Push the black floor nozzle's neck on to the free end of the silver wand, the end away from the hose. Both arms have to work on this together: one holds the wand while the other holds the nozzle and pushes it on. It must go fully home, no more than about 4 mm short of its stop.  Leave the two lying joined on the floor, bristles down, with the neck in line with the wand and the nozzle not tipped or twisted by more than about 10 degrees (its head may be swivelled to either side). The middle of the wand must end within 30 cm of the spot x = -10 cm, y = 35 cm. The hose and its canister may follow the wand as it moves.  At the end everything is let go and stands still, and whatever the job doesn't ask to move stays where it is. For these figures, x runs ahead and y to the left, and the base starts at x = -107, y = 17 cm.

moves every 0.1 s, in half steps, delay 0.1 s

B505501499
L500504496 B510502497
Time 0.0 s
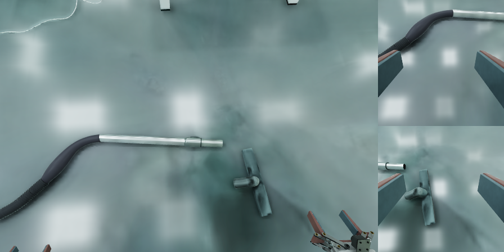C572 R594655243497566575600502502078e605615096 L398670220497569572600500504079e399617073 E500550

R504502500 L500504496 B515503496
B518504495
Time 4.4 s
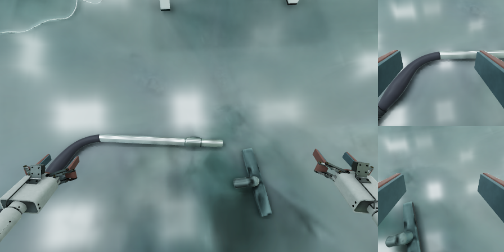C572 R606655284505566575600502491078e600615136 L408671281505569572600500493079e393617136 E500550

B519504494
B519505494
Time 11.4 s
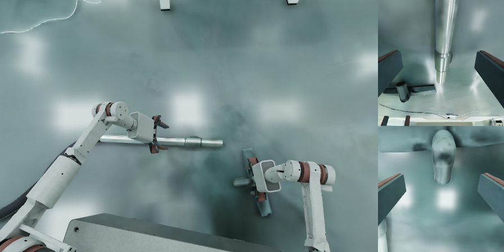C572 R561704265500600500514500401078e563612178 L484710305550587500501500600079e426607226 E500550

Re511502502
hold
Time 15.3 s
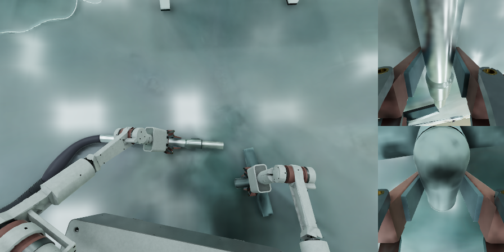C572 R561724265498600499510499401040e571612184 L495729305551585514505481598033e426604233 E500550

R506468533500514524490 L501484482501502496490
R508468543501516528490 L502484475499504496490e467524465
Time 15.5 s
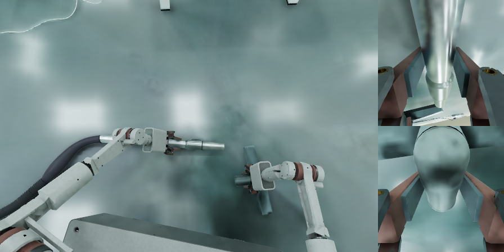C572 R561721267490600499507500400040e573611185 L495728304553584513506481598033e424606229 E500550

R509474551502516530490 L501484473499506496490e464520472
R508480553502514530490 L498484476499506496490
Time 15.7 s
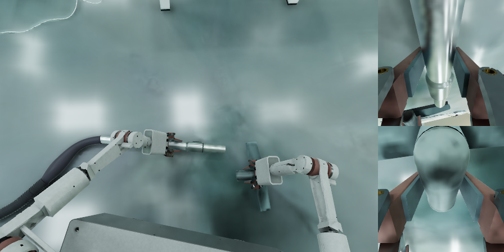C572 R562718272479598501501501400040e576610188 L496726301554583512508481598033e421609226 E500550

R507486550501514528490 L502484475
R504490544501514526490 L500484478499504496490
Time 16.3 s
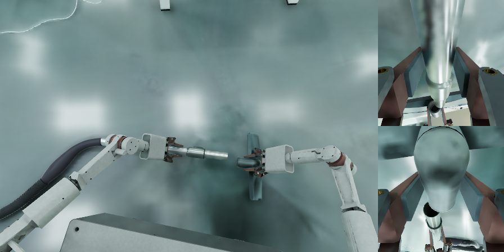C572 R561715282454589505488499401040e586605200 L497721295558581509511481598033e415612219 E500550

R486502503 L499496494
R487500505
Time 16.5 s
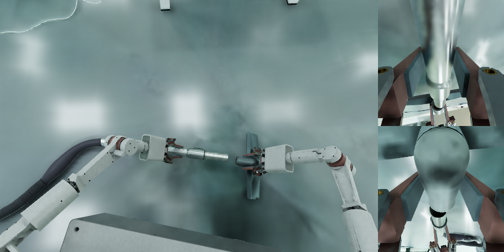C572 R560716283452587506486499401040e587605201 L497720294558581508512481597033e414613218 E500550

R491500504
Le489500504
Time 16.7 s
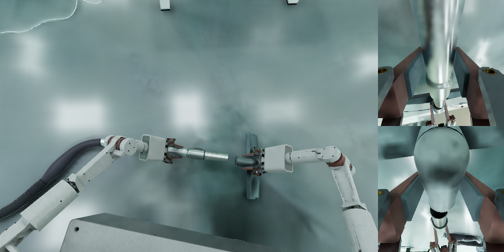C572 R560716283452587506486499401040e587604202 L497720294559581508512481597033e414613218 E500550

Le491500504
hold
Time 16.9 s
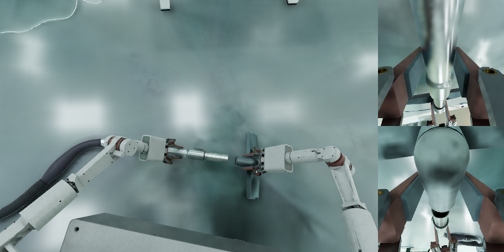C572 R560716283452587506486499401040e587604202 L497720293559581508512481597033e413613219 E500550

hold
hold
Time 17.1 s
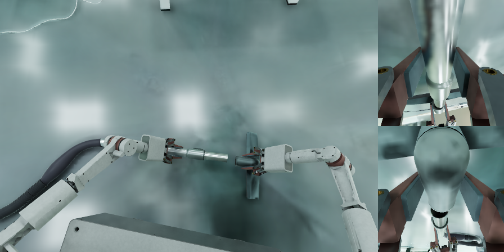C572 R560716283452587506486499401040e587604202 L496720294558581508512481598033e413613219 E500550

hold
R494496503
R489494506
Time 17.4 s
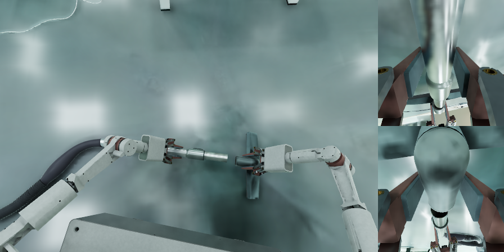C572 R560716283452587506485499401040e587604202 L496720293558581508512482598033e413613219 E500550

R483496509
R481498508
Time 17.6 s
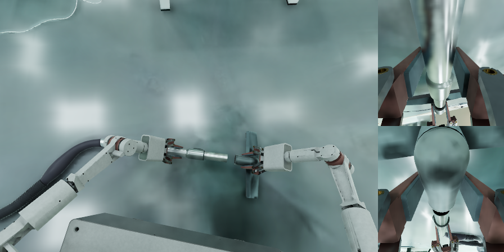C572 R559715284452587506485499401040e587604202 L496720293558581508512482598033e413613219 E500550

R481500506
R478502502
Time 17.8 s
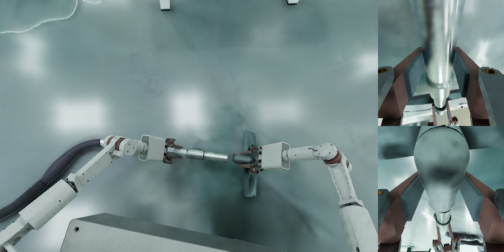C572 R557715285452587506485499401040e586604203 L496720293558581508512482598033e413613219 E500550

R482500501
R486500501
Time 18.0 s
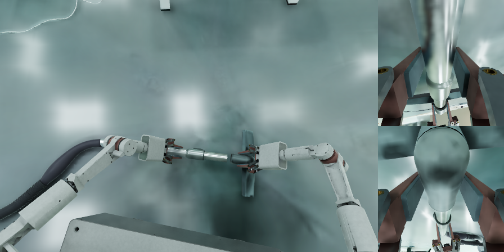C572 R555715285452587506485499401040e585603203 L496720293558581508512482598033e413613219 E500550

R494502501
hold
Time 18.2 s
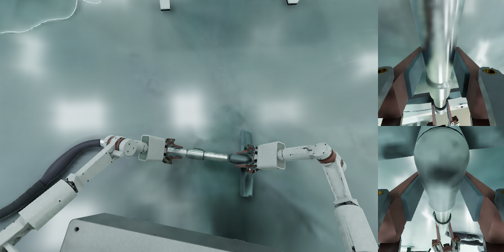C572 R554715286452587506485499401040e585603203 L496720293558581508512482598033e413613219 E500550

hold
hold
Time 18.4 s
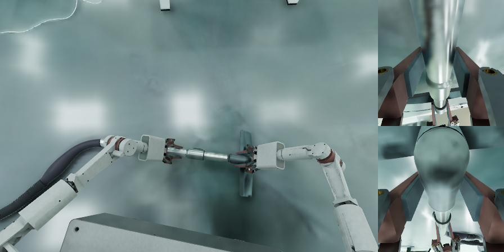C572 R553715286452587506485499401040e585603204 L496720293558581508512482598033e413613219 E500550

hold
R496500499
R492502499
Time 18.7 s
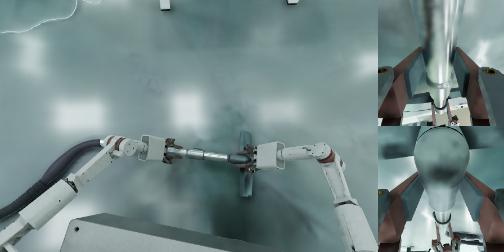C572 R553715286452587506485499401040e584603204 L496720293558581508512482598033e413613219 E500550

R488502500
R486502501
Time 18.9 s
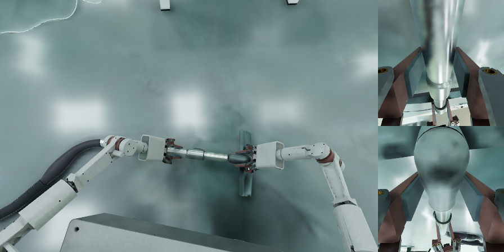C572 R553715286452587506485499401040e584603204 L496720293558581508512482598033e413613219 E500550

R484502501
R482502503
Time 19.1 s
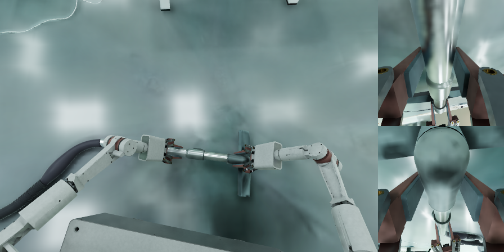C572 R551716286452587506485499401040e583603204 L496720293558581508512482598033e413613219 E500550

R490500502
hold
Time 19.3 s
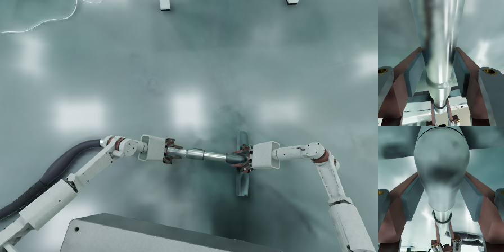C572 R549716286452587506485499401040e583603204 L496720293558581508512482598033e413613219 E500550

hold
hold
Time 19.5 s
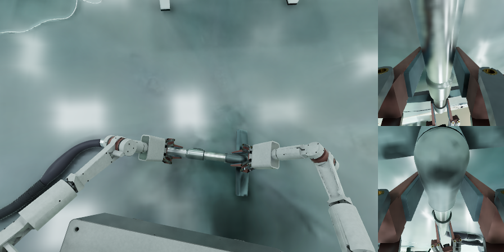C572 R549716286452587506485499401040e583603204 L496720294558581508512482598033e413613219 E500550

R492502501
R484502501
R480500502
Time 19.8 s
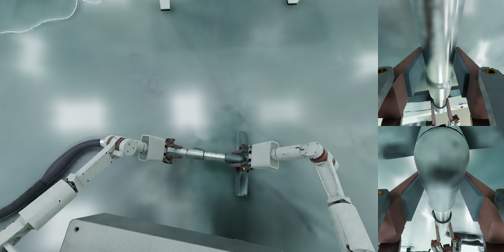C572 R548716286452587506485499401040e582603204 L496720294558581508512482598033e413613219 E500550

R480500504
R482502503
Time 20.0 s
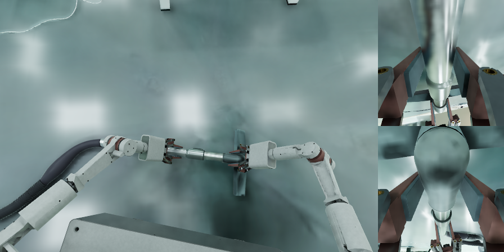C572 R547716287452587506485499401040e582602205 L496720294558581508511482598033e413613219 E500550

R484500503
R486500501
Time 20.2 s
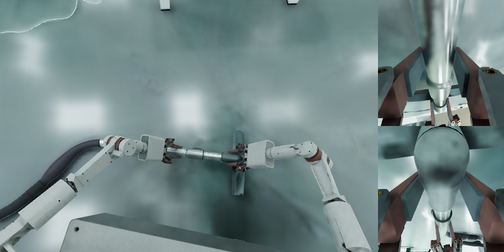C572 R545716287452588507485499401040e581602205 L496721294558581508511482598033e412613219 E500550

R490500500
R494500499
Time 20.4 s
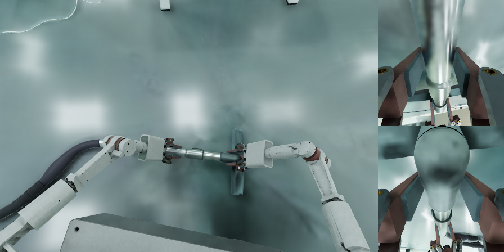C572 R545717287453588507485500401040e581602206 L495721294558581508511482598033e412613219 E500550

R496500499
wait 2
R500508498 L502506500
R502516498501500504490 L502512500503502504490
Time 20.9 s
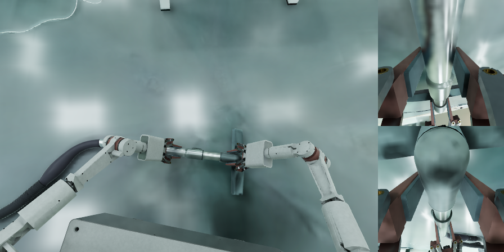C572 R545717287453588507485500401040e581602206 L495721294558581508511482598033e413613219 E500550

R502518500 L502514500
R504518499 L504514499500500502490
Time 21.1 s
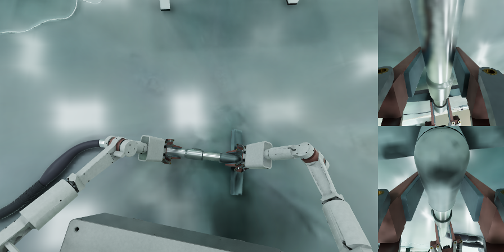C572 R545719287452587507485500401040e583601207 L495723294557582509512482598033e413612219 E500550

R504514499501500504490 L502512500
R504512499 L502510500500500502490
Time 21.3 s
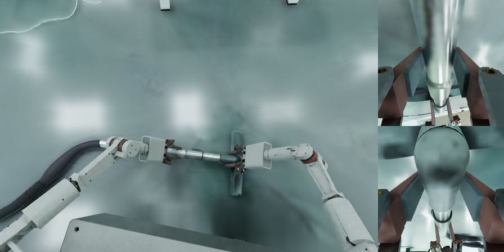C572 R545721287451587507485499401040e585599210 L495724293556582509512482598033e414612220 E500550

R502508502 L502506500
R502506502 L502504500e492498512
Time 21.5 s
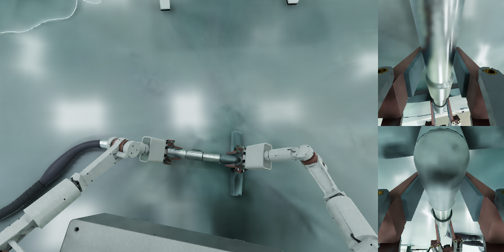C572 R545722287450586507485499401040e587597212 L495725293556583509512482598033e414612220 E500550

Le490498510
hold
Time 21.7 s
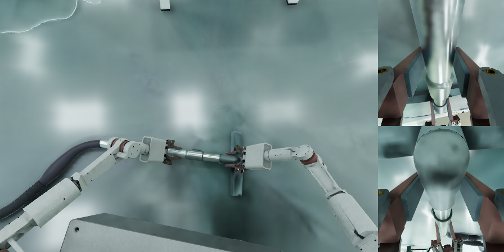C572 R545723287450586507485499401040e588596214 L495725293555583509512481598033e414612221 E500550

hold
hold
